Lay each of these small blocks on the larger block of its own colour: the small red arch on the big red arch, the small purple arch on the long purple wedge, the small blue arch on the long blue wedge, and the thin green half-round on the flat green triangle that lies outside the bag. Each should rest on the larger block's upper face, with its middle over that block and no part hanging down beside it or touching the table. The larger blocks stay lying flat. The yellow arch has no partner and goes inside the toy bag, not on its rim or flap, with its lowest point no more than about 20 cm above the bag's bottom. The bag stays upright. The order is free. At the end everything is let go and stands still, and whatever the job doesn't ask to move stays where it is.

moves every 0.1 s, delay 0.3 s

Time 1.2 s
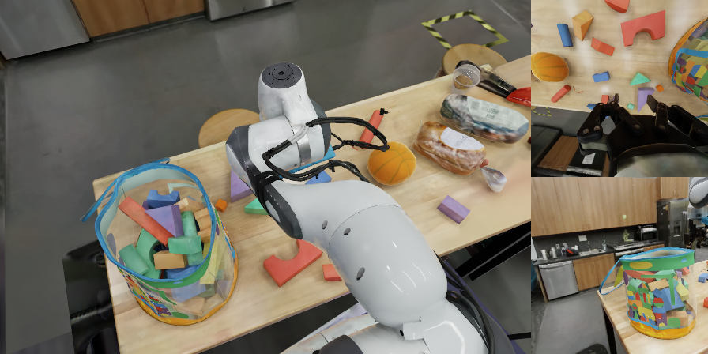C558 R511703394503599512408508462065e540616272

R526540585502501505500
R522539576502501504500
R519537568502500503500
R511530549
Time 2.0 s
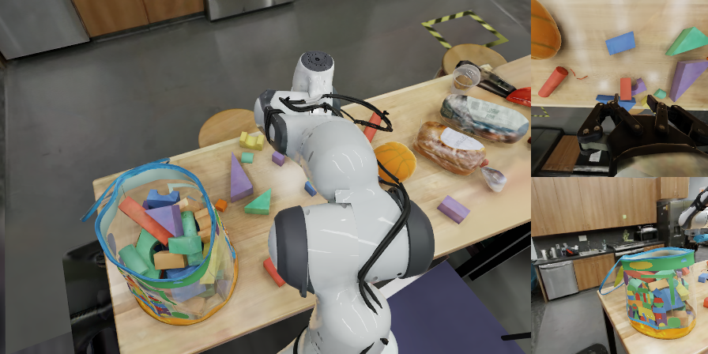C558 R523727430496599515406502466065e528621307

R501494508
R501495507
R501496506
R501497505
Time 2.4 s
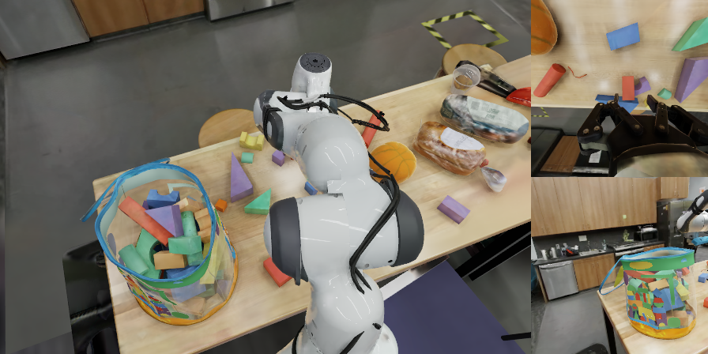C558 R523728432496599515406502466065e527623311

R501499503
hold
hold
hold
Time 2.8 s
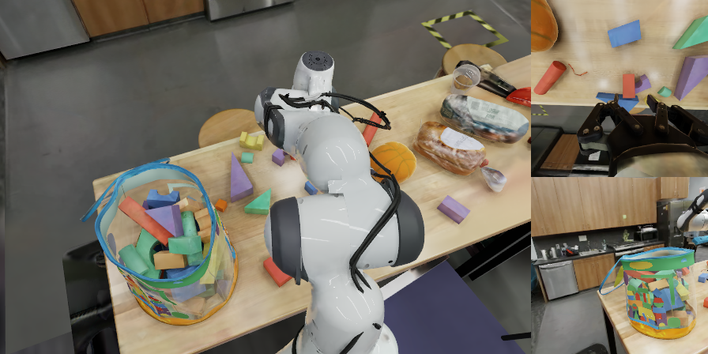C558 R523727434495598517406501465065e527623311

hold
hold
hold
hold
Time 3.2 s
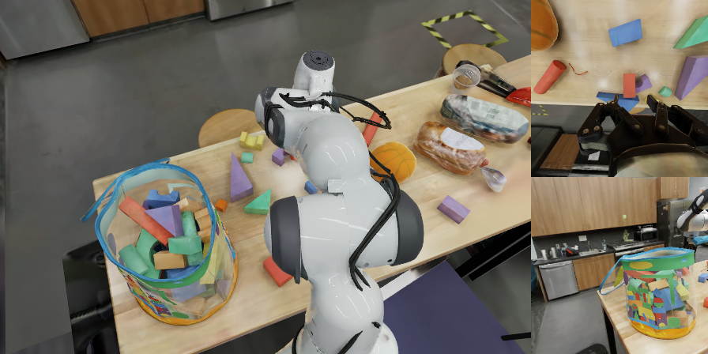C558 R523728434495599516406501465065e527623312

R500503502
R500507504500499501500
R499519506499496502500
R499529507499494502500
R499537509499495501500
R498541510
R498537510
R497532509
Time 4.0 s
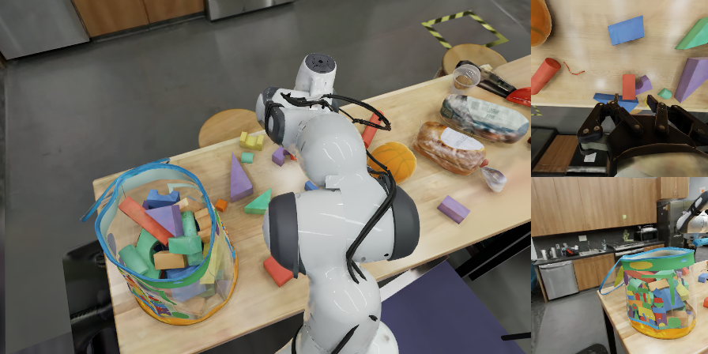C558 R523734435492599515408498461065e526625315

R498522508
R499514506
R500506505
R500501503
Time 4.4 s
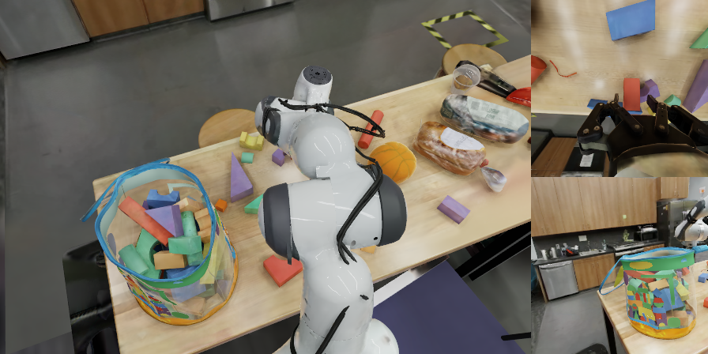C558 R522744436492599514408498460065e525628320

R500499503
R500499502
hold
hold
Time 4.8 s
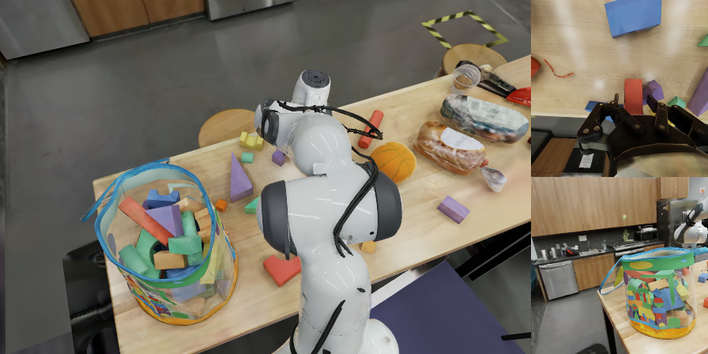C558 R522746437492599514408499460065e524630322

hold
hold
hold
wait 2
R500500499500500500460
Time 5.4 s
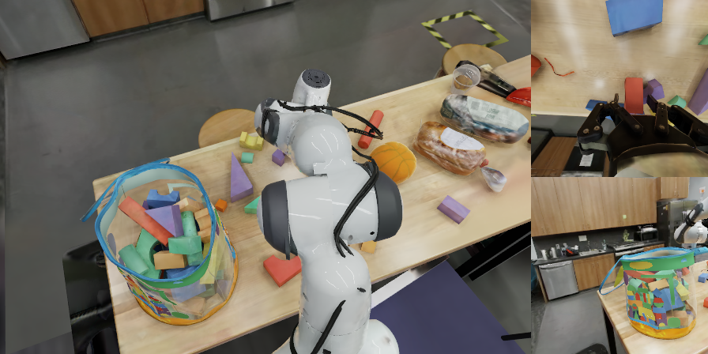C558 R522746438492599515409499460065e524630323

R500500499500500500460
R500500499500500500460
R500500499500500500460
R500500499500500500460
R500500499500500500467
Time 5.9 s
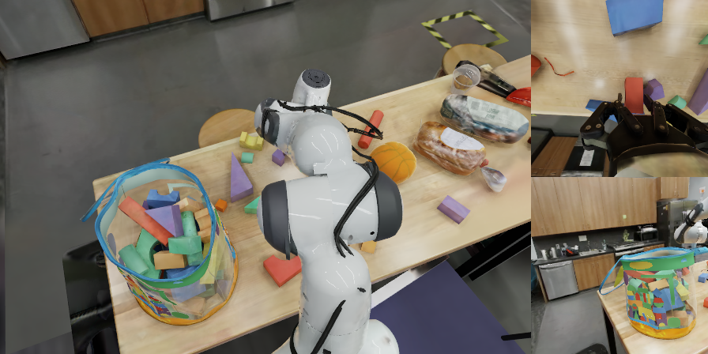C558 R522746438492599515409499460046e524630323

R501492497500502501470
R501483496499504502470
R502468488497508503470
R502454480495512505490
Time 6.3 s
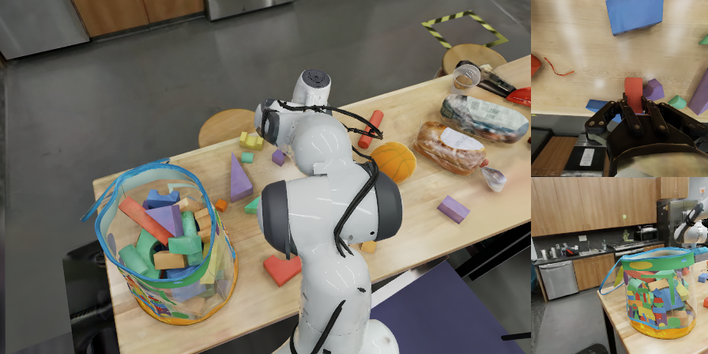C558 R522746438492599515408499460030e524629322

R499448457491519507490
R497447438488524508490
R495455419485529509490
R493463408482532509490
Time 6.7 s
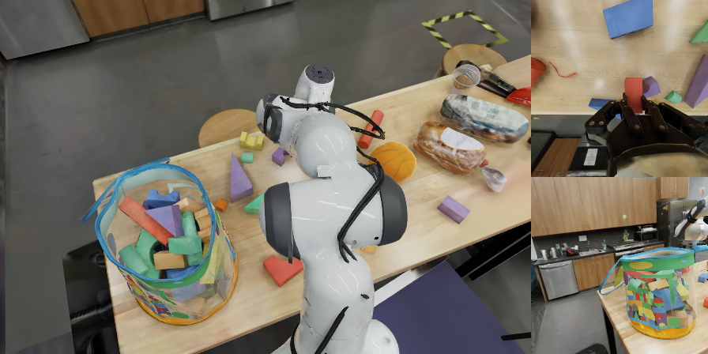C558 R522738436489599513406494467030e526626317

R495472402480534508490
R497478400479536507490
R502487401478537505490
R506493401477537504490
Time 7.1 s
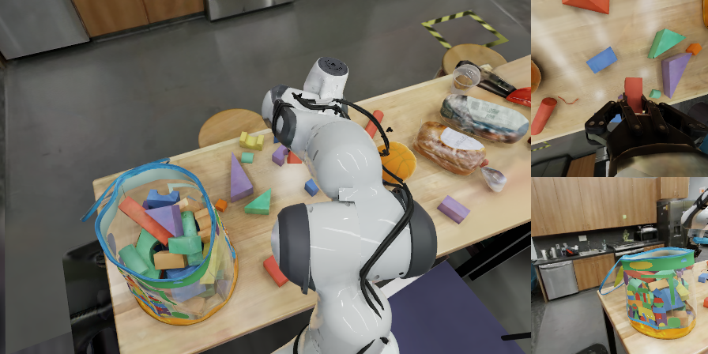C558 R520727416481598503402481497030e531620302

R508497401476536503490
R509498401476536502490
R507497401476534501490
R505496401477533500490
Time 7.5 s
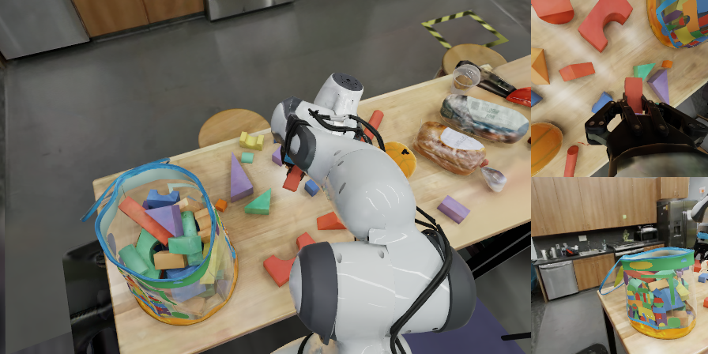C558 R520725390472596490409478535030e536616286

R504499403479529499490
R503504406480527498490
R503514422484521497490
R503523438487517496490
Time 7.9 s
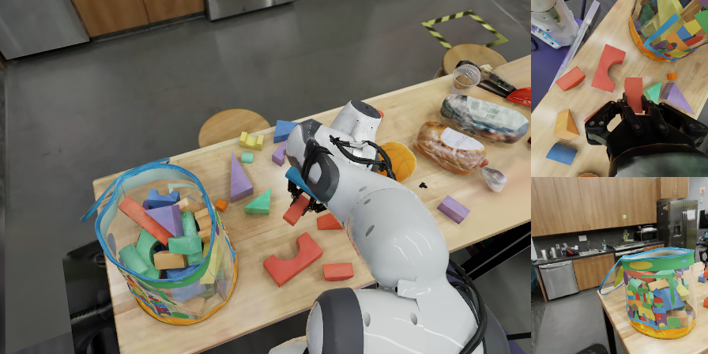C558 R521726364464591478426487566030e540616270

R503529459491511496490
R503531475494507496490
R503528487496504496490
R503524493497503497490
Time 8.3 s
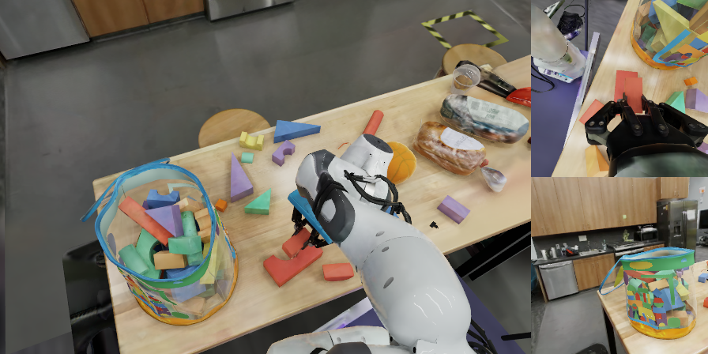C558 R521731346459587473438496579030e541618258

R504518496497503497490
R503514498497502498490
R502508498497502498490
R502505498497501499490
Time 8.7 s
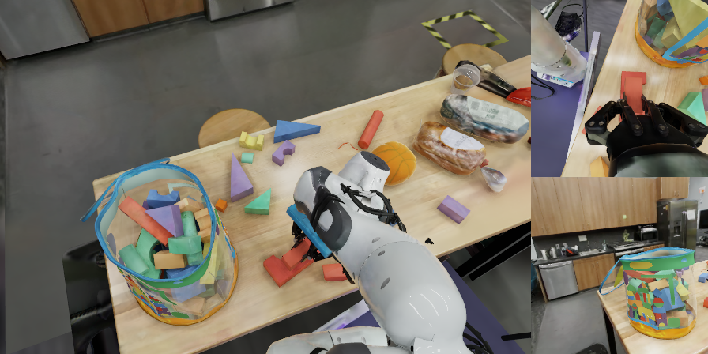C558 R521739343460588473440498580030e541618259

R501502498
R501501498
hold
hold
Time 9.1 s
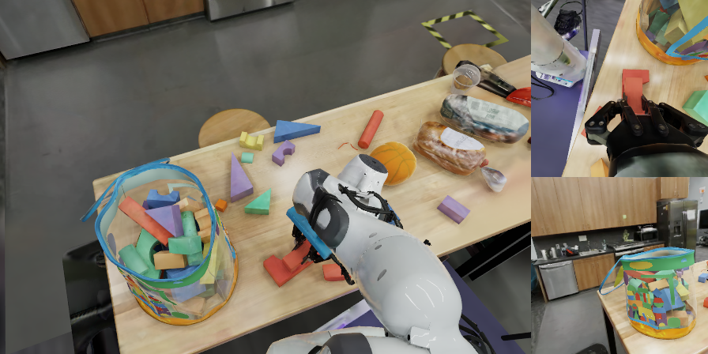C558 R521740343461588472440499580030e541617261

R501500499498501499527
R501500499499501499527
R501492500499501499527
R500483500500501498519
R503477511502500496510
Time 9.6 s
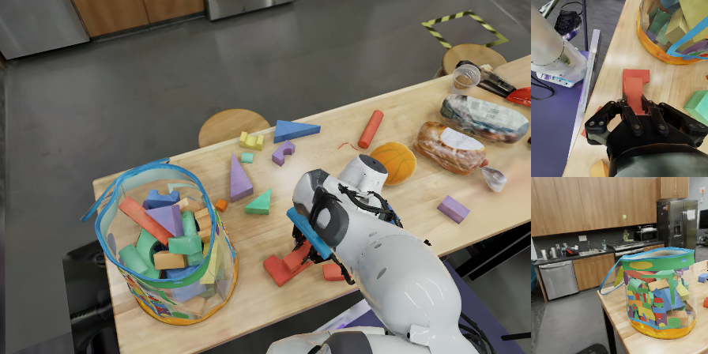C558 R521741343461588472441499581038e541617261

R506473520503500495500
R512475542505499491500
R517480558507499488500
R521486573508498485500
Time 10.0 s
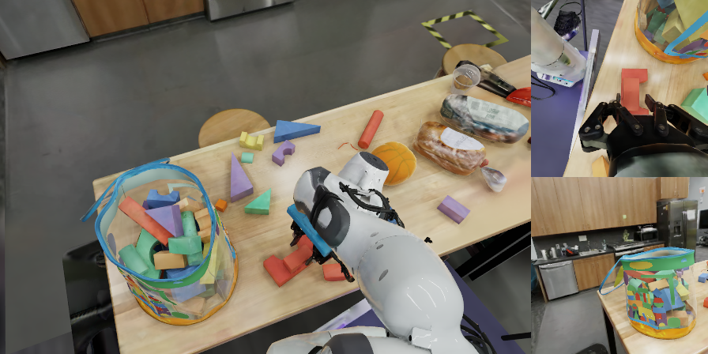C558 R522738346462589474442499581057e541617261

R523493582509498482500
R523497586509498481500
R522498588509499481500
R521498588509499482500
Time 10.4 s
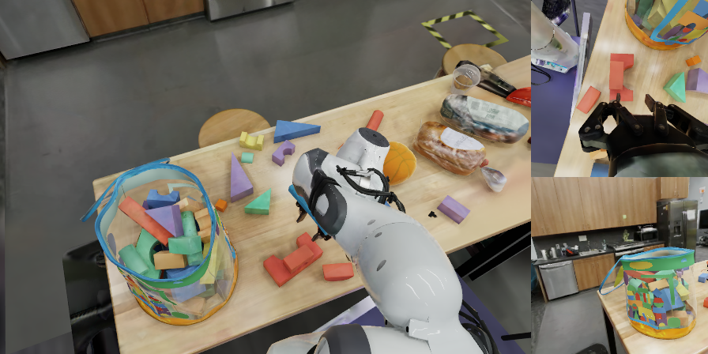C558 R527732361471594482441497581057e540616265

R521497588509499483500
R519502578507499486500
R517507568505499489500
R511513547503500492500
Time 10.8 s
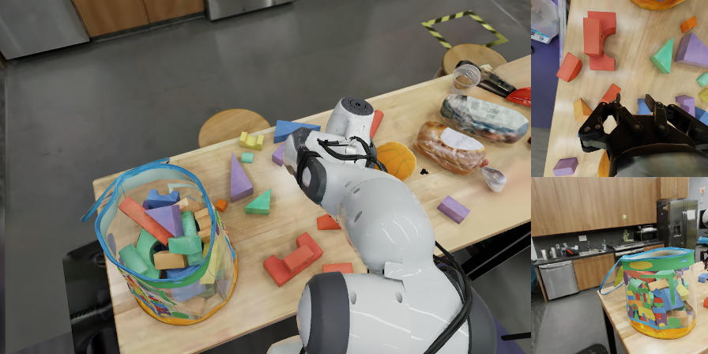C558 R535730388490599495440498580057e536616282

R507516530502500494500
R503512516501500496500
R501505509
R500499505
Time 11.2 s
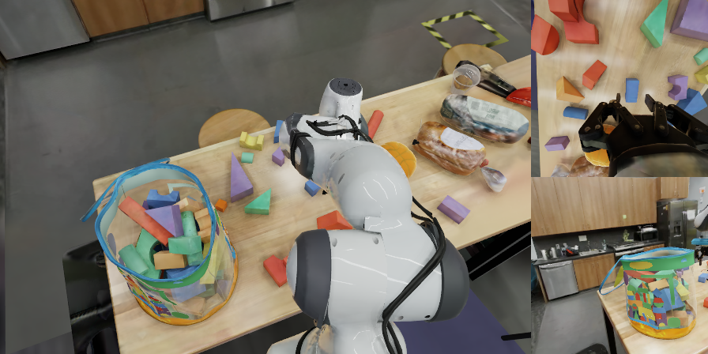C558 R539733404498600499440500580057e534617295

R499496504
R499496503
R499496503
R499497502
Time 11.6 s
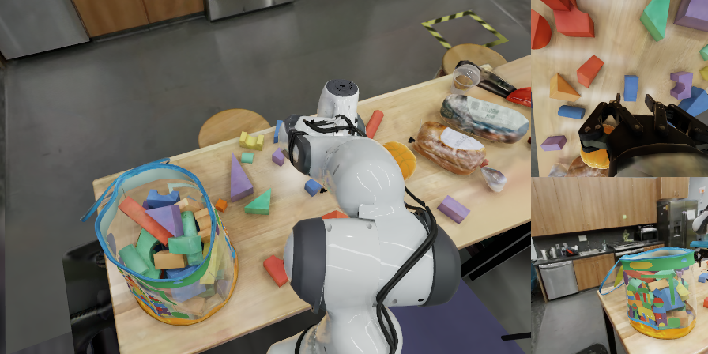C558 R540735405499600499440500580057e534618298

R500498501
hold
hold
R502500499
